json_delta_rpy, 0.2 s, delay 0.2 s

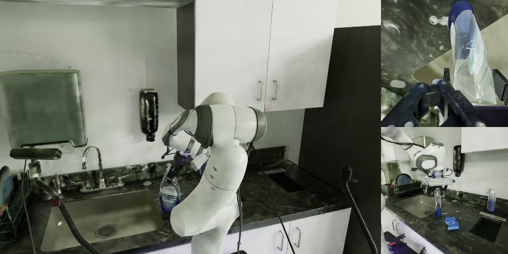R 440 -28 183, 29 29 -91, -70 72 1, 56. Camera -717 366 818, 88 -38 -29, -39 -92 0

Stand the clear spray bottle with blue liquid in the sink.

{"arm": {"position": {"x": -0.2, "y": -0.5, "z": 0.0}, "rotation": {"roll": 0.1, "pitch": 0.0, "yaw": 0.2}, "grip": 0.09}}
